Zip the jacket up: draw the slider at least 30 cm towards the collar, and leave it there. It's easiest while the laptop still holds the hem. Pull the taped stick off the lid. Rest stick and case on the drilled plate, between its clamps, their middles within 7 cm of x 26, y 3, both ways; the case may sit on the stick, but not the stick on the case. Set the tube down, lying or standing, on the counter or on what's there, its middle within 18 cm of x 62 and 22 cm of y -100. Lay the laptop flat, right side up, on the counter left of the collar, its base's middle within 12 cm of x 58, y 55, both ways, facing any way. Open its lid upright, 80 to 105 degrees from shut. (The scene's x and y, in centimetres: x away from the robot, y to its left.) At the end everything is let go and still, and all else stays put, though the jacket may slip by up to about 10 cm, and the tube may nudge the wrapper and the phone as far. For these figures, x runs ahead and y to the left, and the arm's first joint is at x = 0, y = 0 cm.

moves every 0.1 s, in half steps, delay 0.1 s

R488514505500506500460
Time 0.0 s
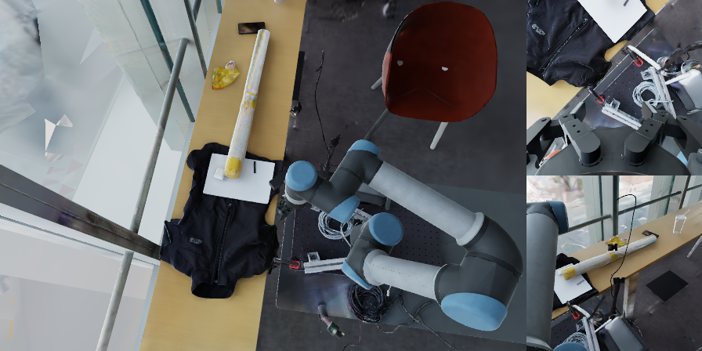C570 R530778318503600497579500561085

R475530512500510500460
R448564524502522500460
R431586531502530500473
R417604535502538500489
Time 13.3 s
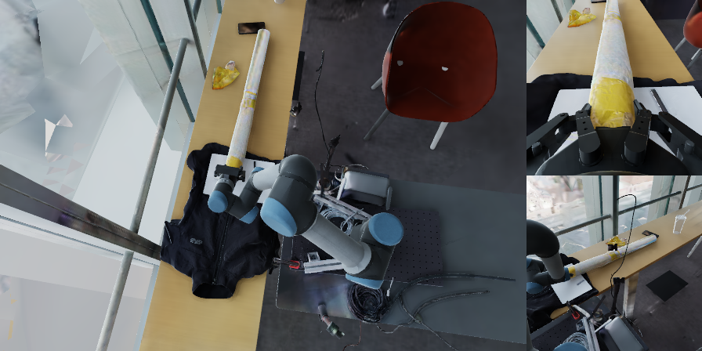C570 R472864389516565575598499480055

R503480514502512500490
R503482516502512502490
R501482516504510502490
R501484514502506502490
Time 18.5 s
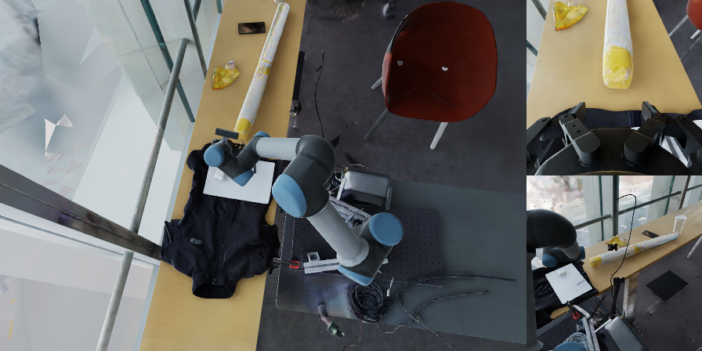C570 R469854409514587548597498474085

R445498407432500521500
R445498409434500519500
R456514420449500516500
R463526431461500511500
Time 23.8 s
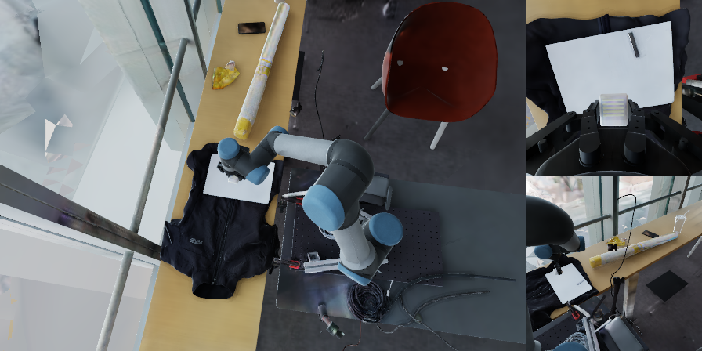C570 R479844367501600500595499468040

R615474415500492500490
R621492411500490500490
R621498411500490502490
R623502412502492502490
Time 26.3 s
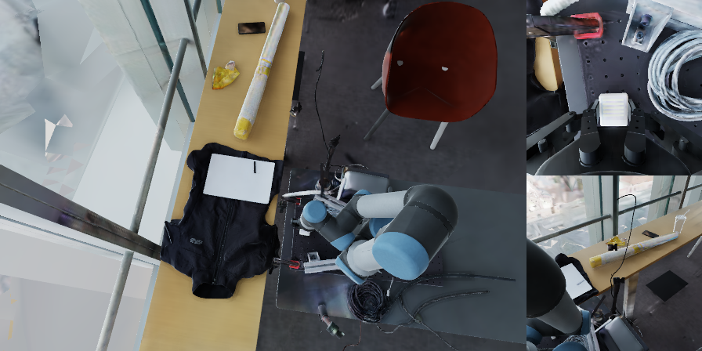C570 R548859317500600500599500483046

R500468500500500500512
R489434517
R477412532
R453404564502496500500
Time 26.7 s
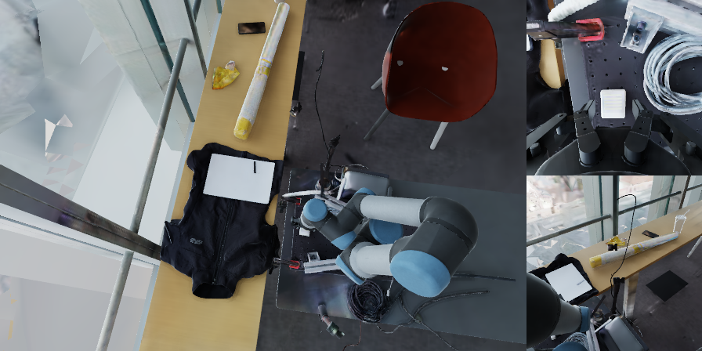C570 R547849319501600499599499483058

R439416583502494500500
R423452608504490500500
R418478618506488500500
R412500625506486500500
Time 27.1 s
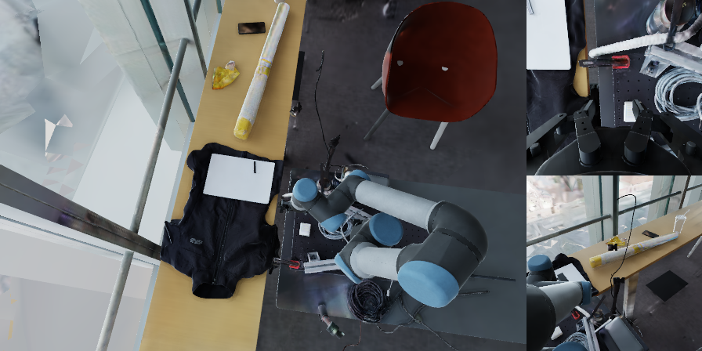C570 R534839336500600501599500488058

R412500627506484500500
R412500627504484500500
R412500625506484498500
R414510623504486498500
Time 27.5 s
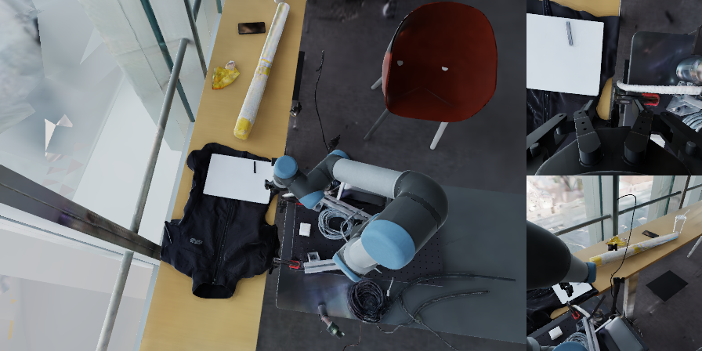C570 R518838358500600504600500498058

R416522620504488498500
R423548614502492500500
R425566606
R432586599
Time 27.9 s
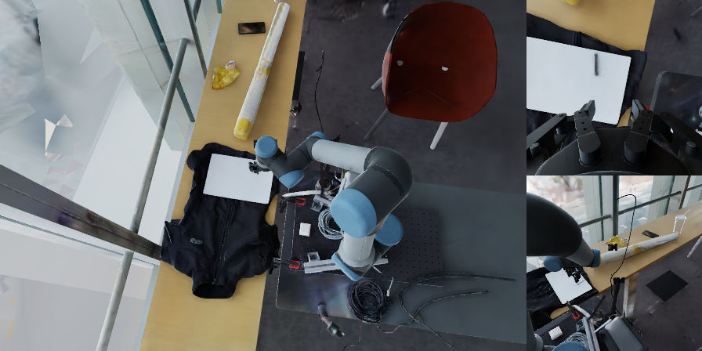C570 R504845379500600506600500503058

R434592593
R457596561
R477594532
R495578508
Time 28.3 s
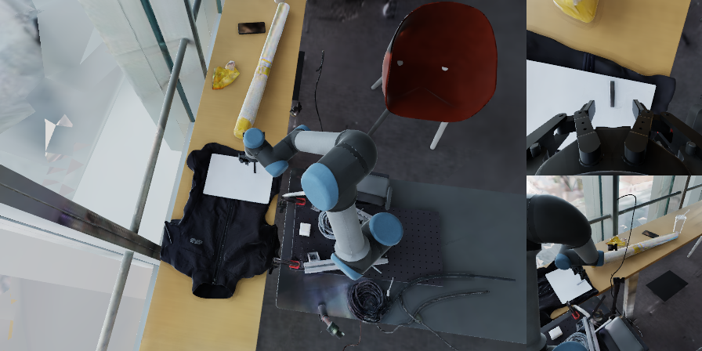C570 R495862390500600506600500503058

R500562506
R500538502
R502526502
R500514500
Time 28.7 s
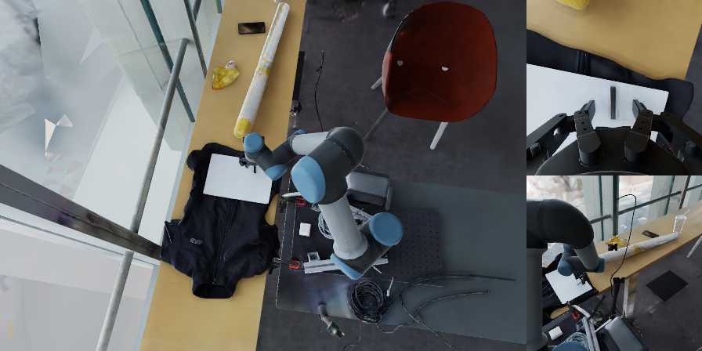C570 R495870391500600507600500503058

R500508500
hold
hold
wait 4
R500502502500502500460
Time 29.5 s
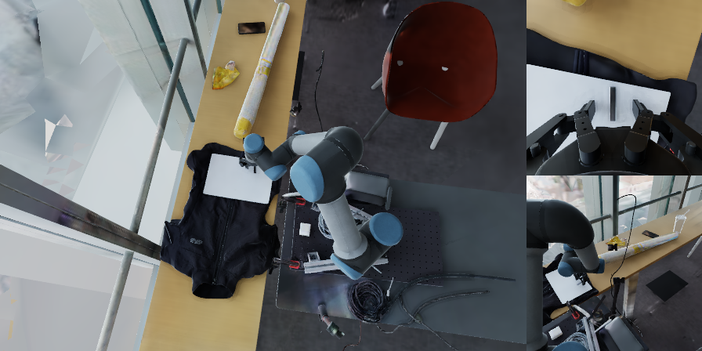C570 R495871391500600506600500503058

R500504502502506500460
R500502502502506500460
R500500500500504500460
R504496496498500500475
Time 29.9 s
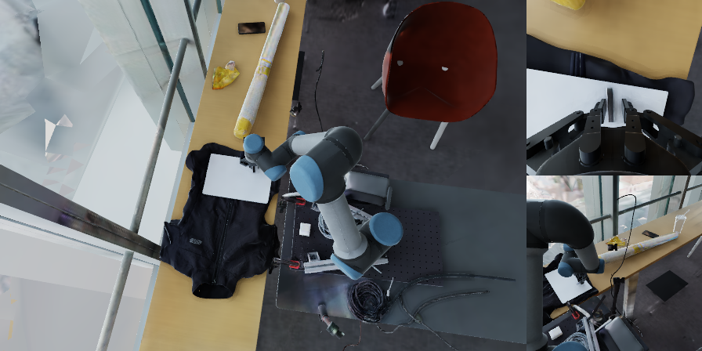C570 R495870392500600508600500501015

R502500496498502500485
R502500496498502500490
R502500496500500500490
R502496496500500500490
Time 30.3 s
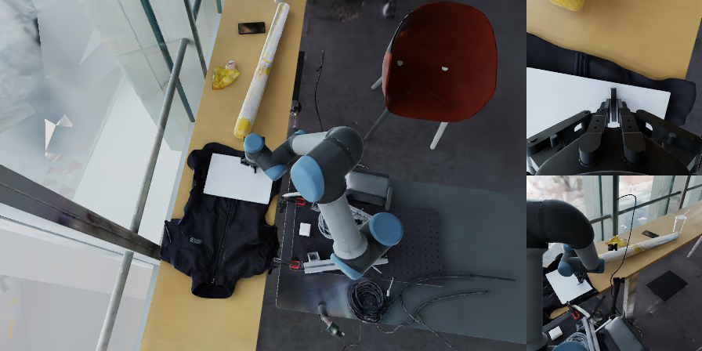C570 R495870391500600507600500500010

R502490498
R502480498
R500472500
R502460494
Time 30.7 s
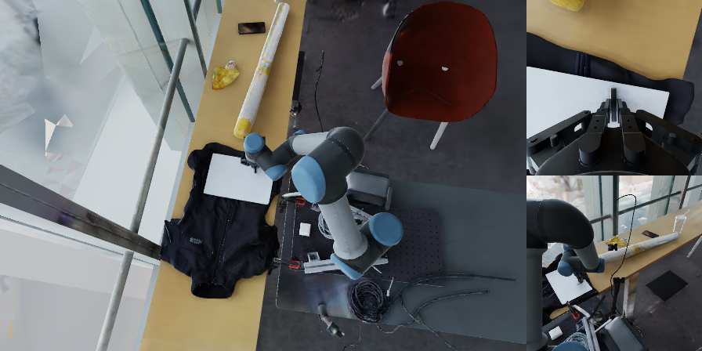C570 R496868391500600507600500500010

R507454487
R524430456
R540412429
R550400408
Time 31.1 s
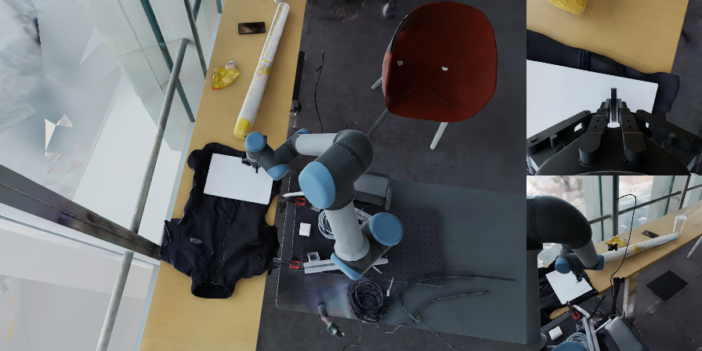C570 R500858384500600507600500500010

R550404406
R552420402
R556434398500504500490
R563460389500506500490
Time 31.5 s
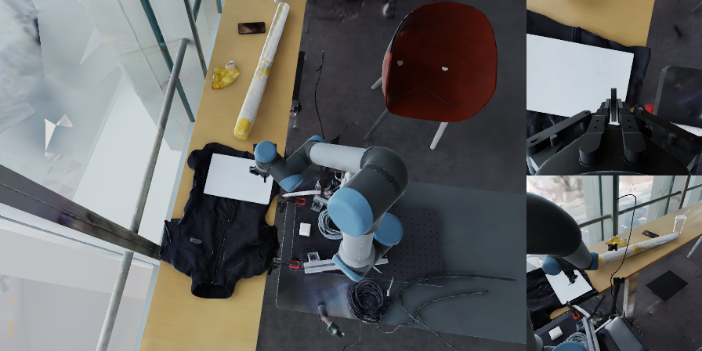C570 R509843367500600507600500500010

R566476383500508500490
R568494377500510500490
R566500379502510500490
R568504375502512500490
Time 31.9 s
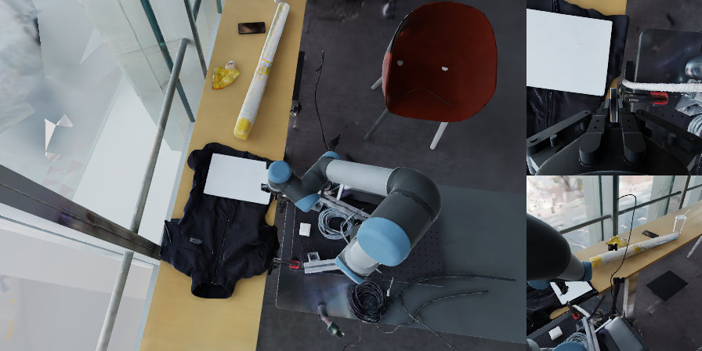C570 R521841345501600506600500494010

R568506377502510500490
R570504375500510500490
R570506377500510500490
R568510379500510500490
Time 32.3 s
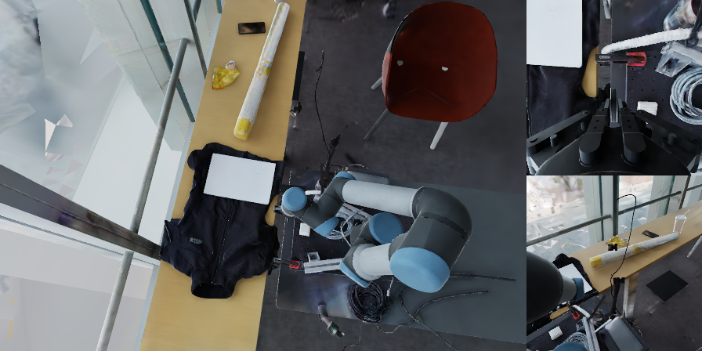C570 R533842323501600506599499488010

R563516385500510500490
R554532404500506500490
R547546419
R533558444
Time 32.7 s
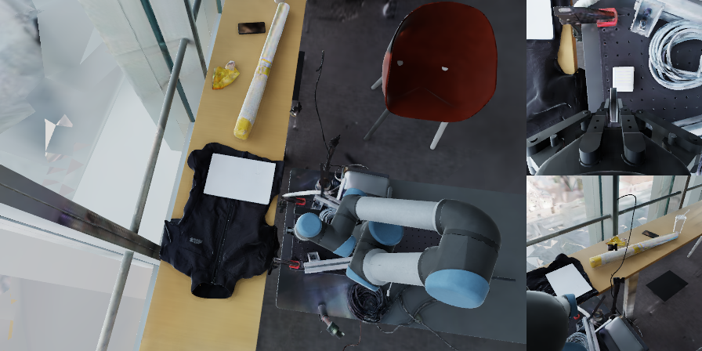C570 R543847304501600506599500484010

R523556458
R512548481
R507538493
R502526500
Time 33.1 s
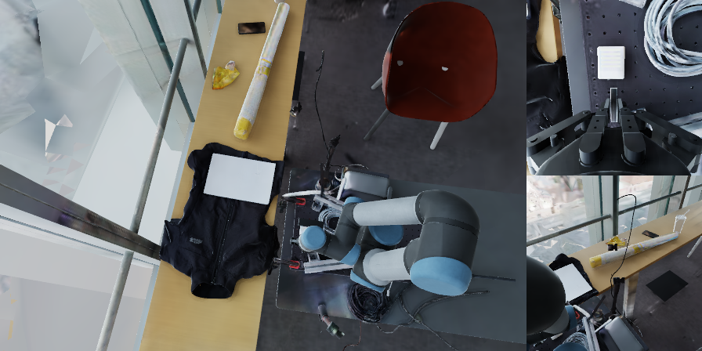C570 R546856299501600506599500484010

R502518500
R502508500
R502504500
hold
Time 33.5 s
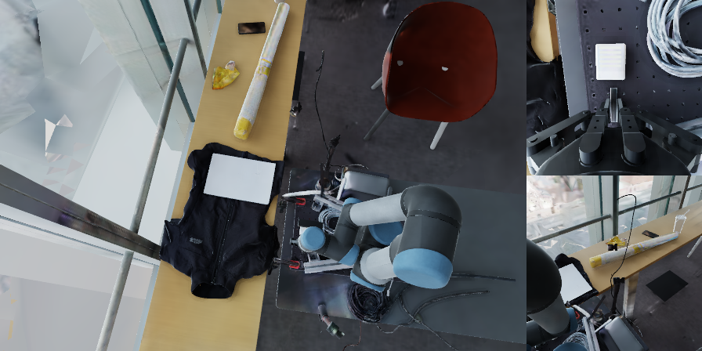C570 R546858299501600506599500484010

hold
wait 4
R500498500502502500530
R500498500502502500530
R500484500500500500530
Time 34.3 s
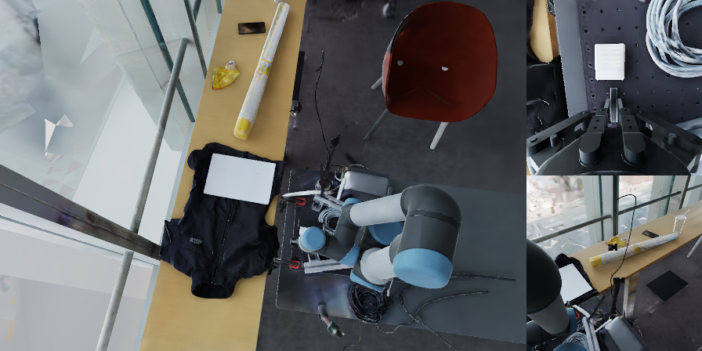C570 R546858299502600507599500483022

R500472502500500500518
R496442502500500500505
R492422503
R450418520
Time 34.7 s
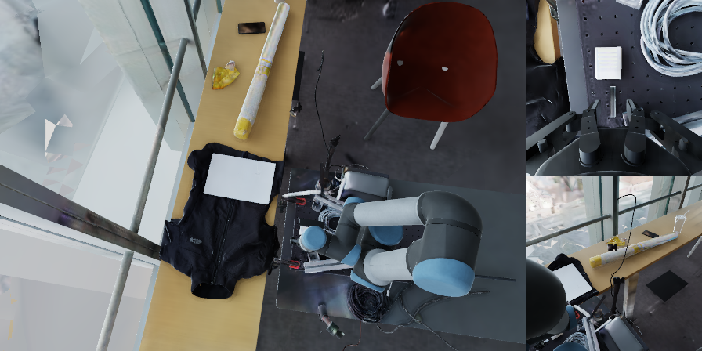C570 R546850299503600507599499483040

R417430537502502502500
R389460559505520506500
R388478569511540511500
R389504579519564518500
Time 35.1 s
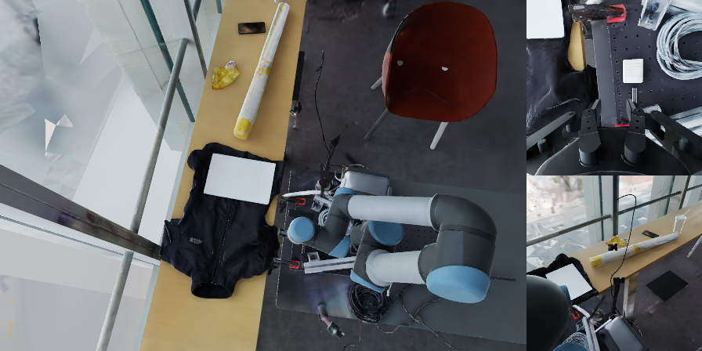C570 R530841308500600510596503473040

R393514586522576520500
R397524588524584522500
R397522588524584522500
R395522588524584522500
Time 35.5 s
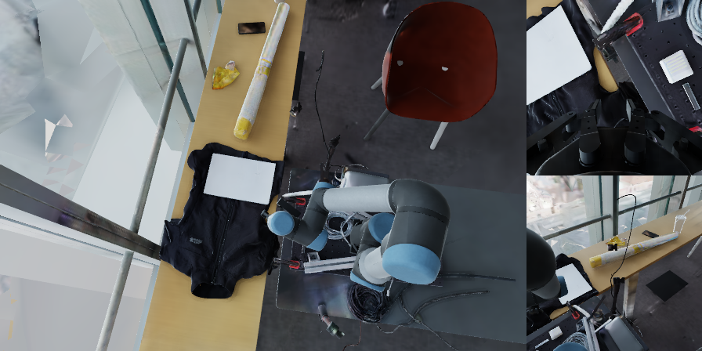C570 R511844324496597525571521432040

R395522588524584522500
R395522588524584522500
R397522586524584522500
R401526582522578522500
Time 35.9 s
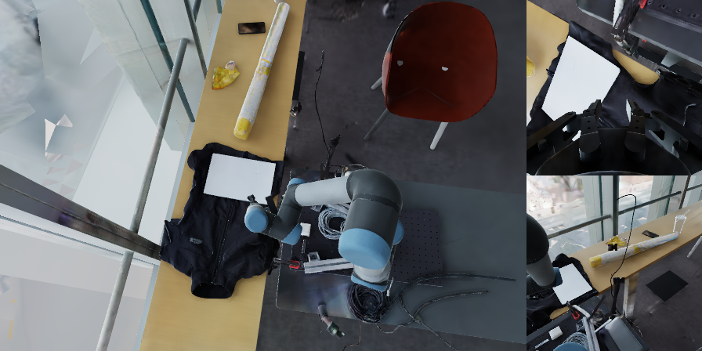C570 R493848340501591541524540411040

R407532579520574520500
R427548560515550513500
R444560546509532509500
R466570527504512502500
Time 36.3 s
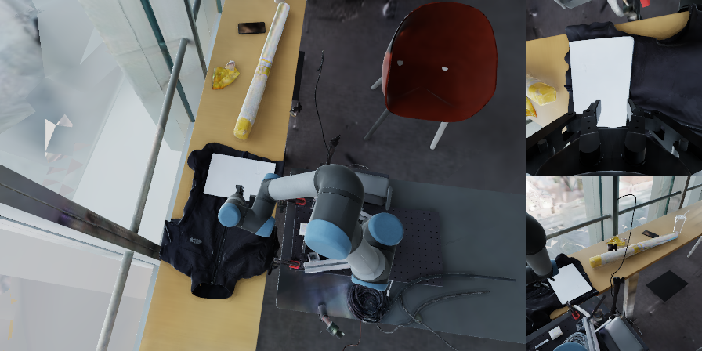C570 R479856352508587549488550414040

R472568522502506502500
R483550513
R487534509
R494514504
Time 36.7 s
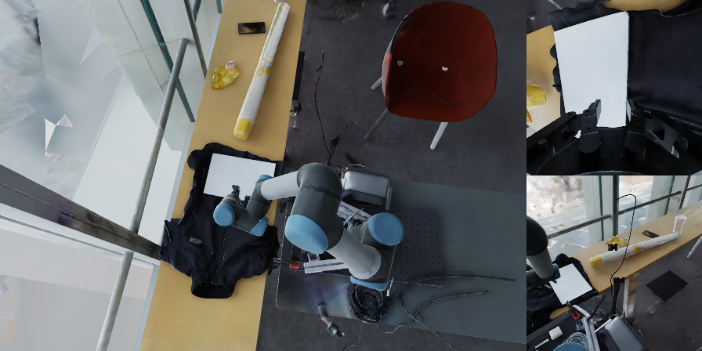C570 R475865354509587549486550415040

R496508502
hold
hold
R496514502
R496526504
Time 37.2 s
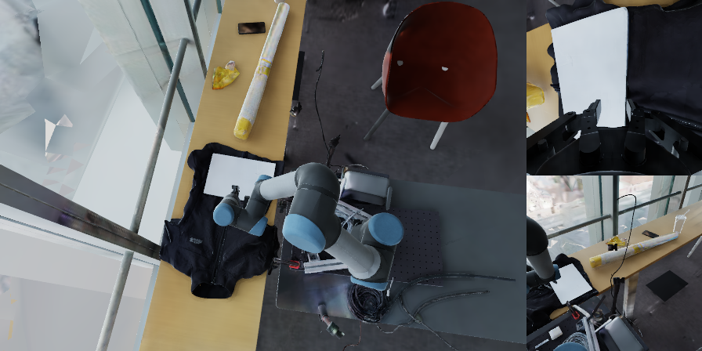C570 R475866355509587549486550415040

R498528506
R499522508
R499514510
R499512510
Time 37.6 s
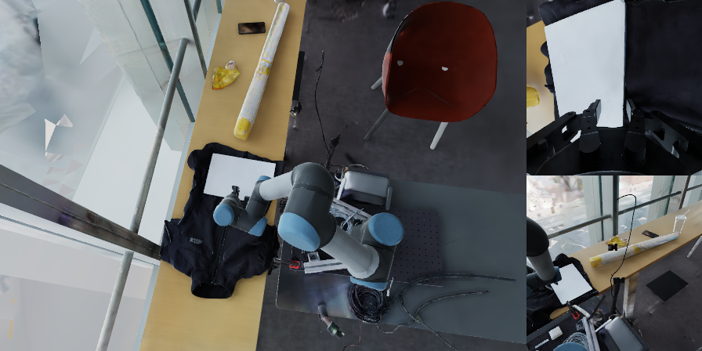C570 R475871356509586549486550415040

R501504510
R501502510
R501498512
R501498512
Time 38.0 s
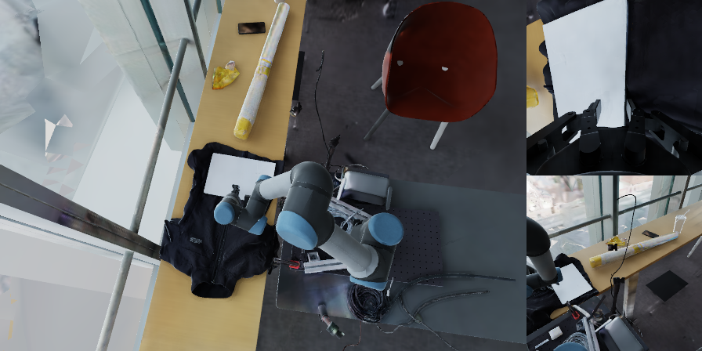C570 R475871358509587549486550415040

R501496512
R501496512
R501494512
R501492512
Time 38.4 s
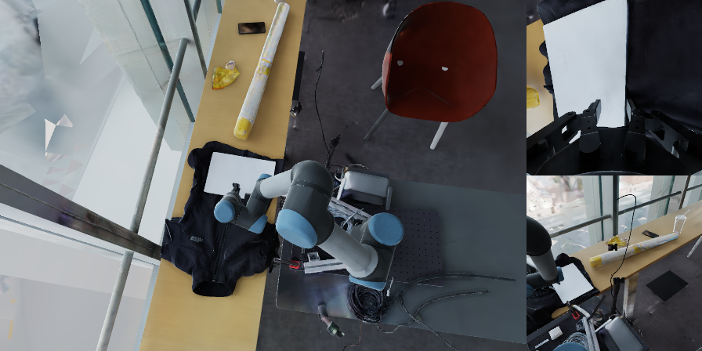C570 R475871359509587549486550415040

R501490512
R501490512
R501486510
R499482508
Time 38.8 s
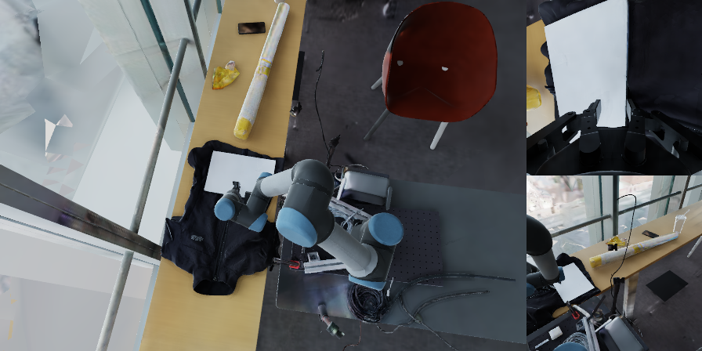C570 R476870361509587549486550415040

R500474504508502499500
R500468504516502497500
R500458504526502496500
R498454506530500496500
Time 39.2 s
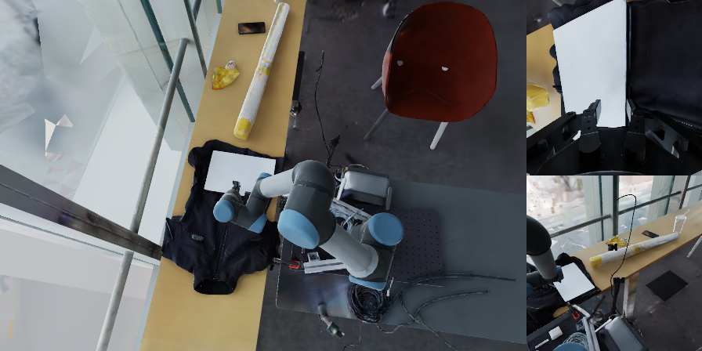C570 R476866361511582556486557419040

R497446508537500495500
R497444510539500495500
R499442512539500495500
R499444514539500495500
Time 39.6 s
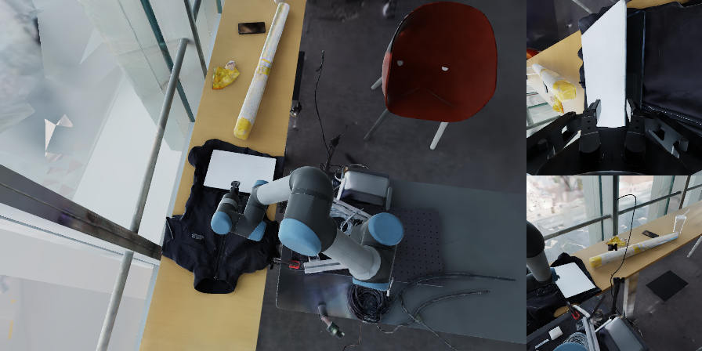C570 R476857363514567573489574434040

R499446516535500495500
R499450516533500495500
R501460516524500496500
R501468514520500498500
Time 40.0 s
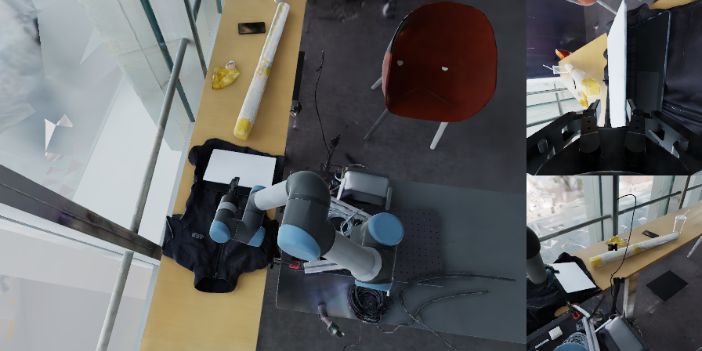C570 R477848365516551585492586450040

R501490514512500499500
R499510514506500500500
R498532520
R500542524
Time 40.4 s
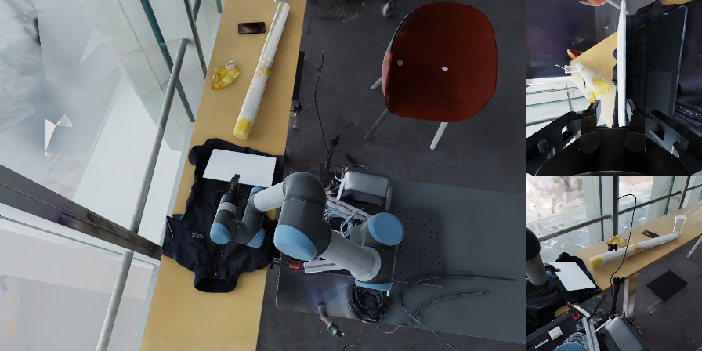C570 R477849368516547587492588454040

R500538520
R501528514
R500512506
R500506504
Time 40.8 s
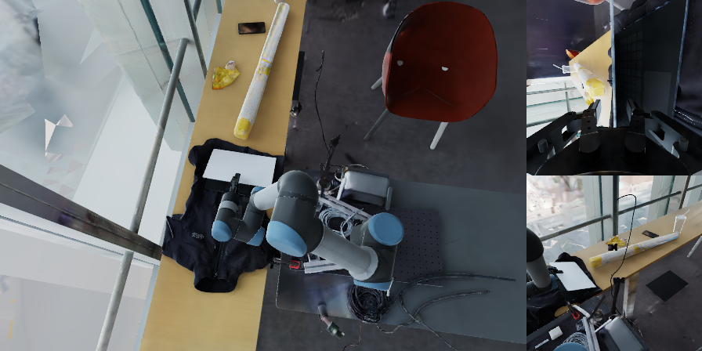C570 R477854371516546587492589454040

hold
hold
R498500500500500500460
R498500500500500500460
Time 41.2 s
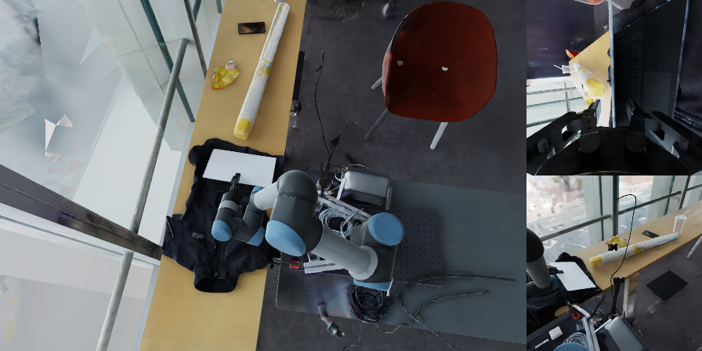C570 R477854371516546587492589454039

R498500500500500500462
R500502500500500500478
R500502500500500500494
R500500500500500500495
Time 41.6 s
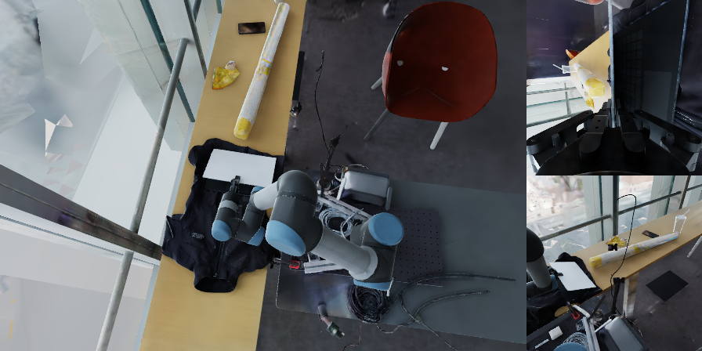C570 R477854371516546587492589454005

R500500500500500500495
R500500500500500500495
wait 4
R502486504492500501495
R501472510486500503495
R504438524469500506495
R505416533461500507495
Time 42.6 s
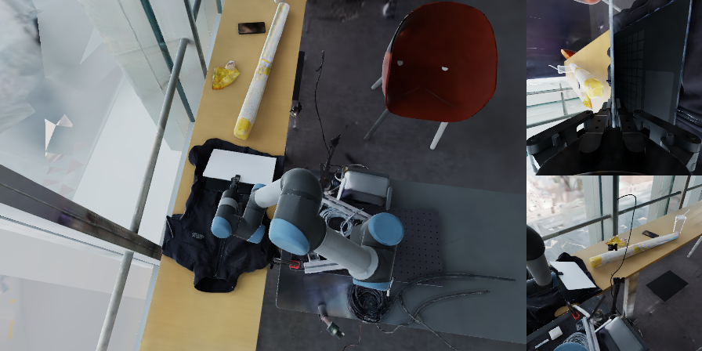C570 R477851373515554583491584447005

R509386541451500510495
R507374543449500510495
R508362545449500510495
R507362543449500510495
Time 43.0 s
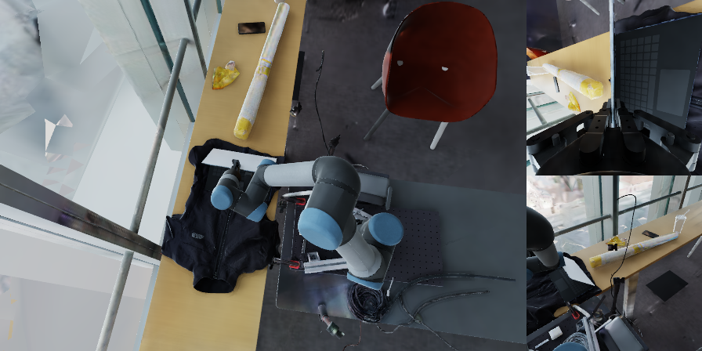C570 R479831380512578561487562423005

R505364539451500512495
R503366534451500512495
R502376526453500510495
R502380522455500510495
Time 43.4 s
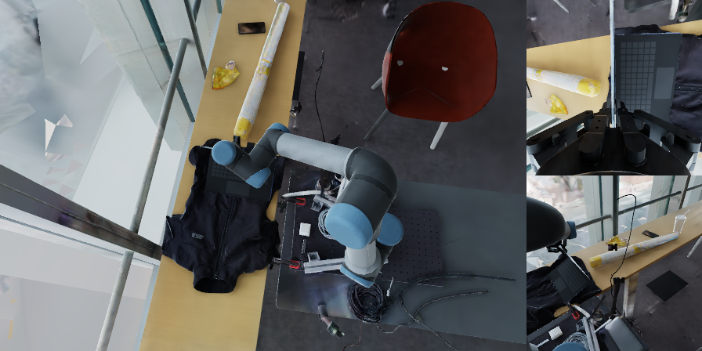C570 R480810386507594532484533407005

R501394510459502509495
R500402502461502509495
R494390475477500506495
R490370453492500505495
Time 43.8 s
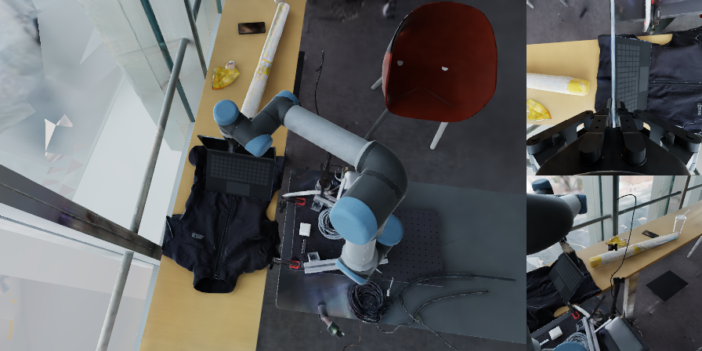C570 R480794386503600507482508402005

R486366429
R484376418
R482406396
R481428382
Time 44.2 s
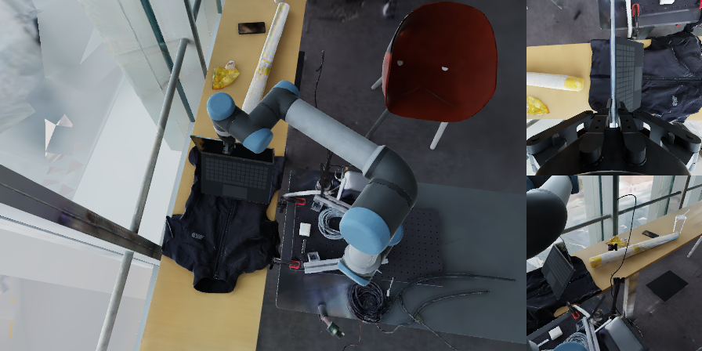C570 R477774371503600508482508402005

R479452366
R477458360
R476464356
R476468356
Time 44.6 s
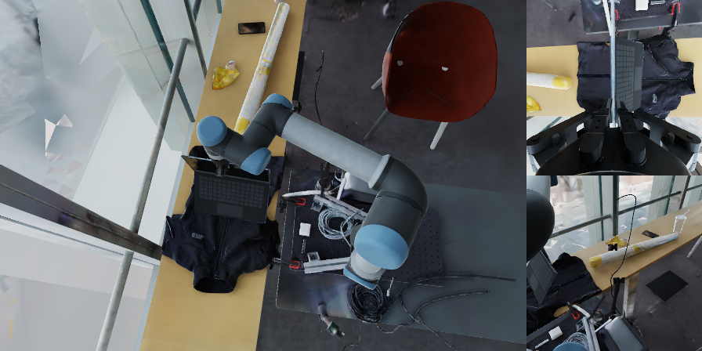C570 R473768347503600508482508402005

R476474356
R477478356
R477482356
R476486356
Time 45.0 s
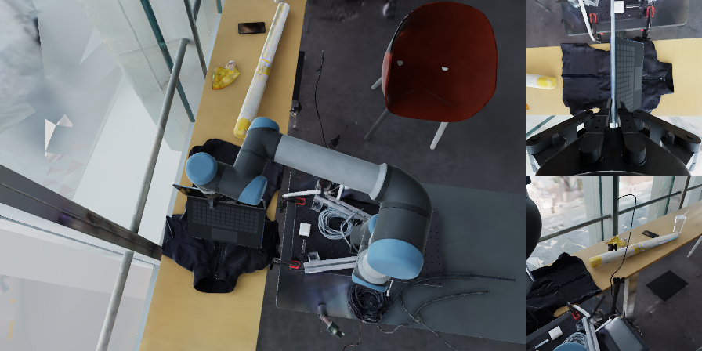C570 R468766321503600508482509402005

R476490354
R476490356
R476490356
R474492355
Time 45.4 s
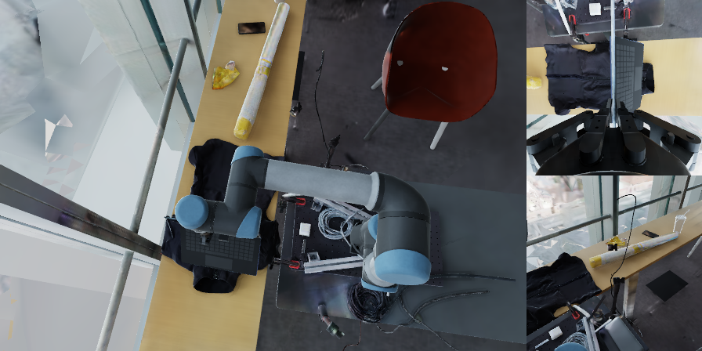C570 R464765295503600509482509402005

R474492353
R476494354
R476492356
R476494354
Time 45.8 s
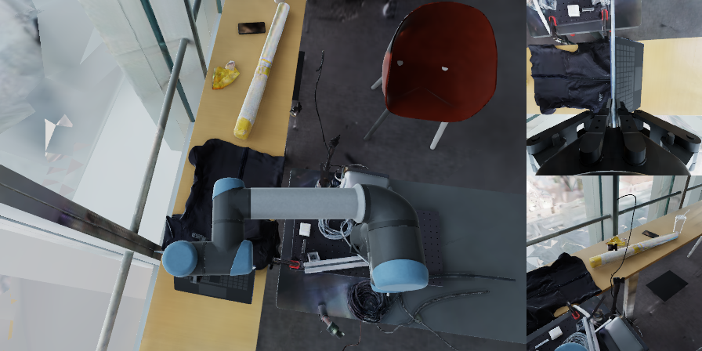C570 R459766268503600509482509402005

R474492353
R476494354
R477500362
R479508368
